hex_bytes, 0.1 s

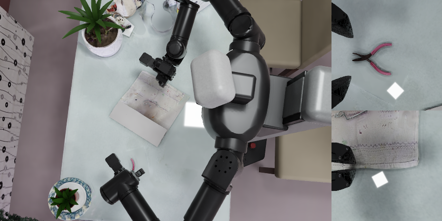R -4 1518 387, -1 100 -1, 54 1 84, 9. L -155 1470 -89, 1 100 0, 80 -1 59, 76. Camera 1535, 0 99 16, 100 0 0

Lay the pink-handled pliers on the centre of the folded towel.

800800800800800800FFF7F48058077FB7F37FC2D4
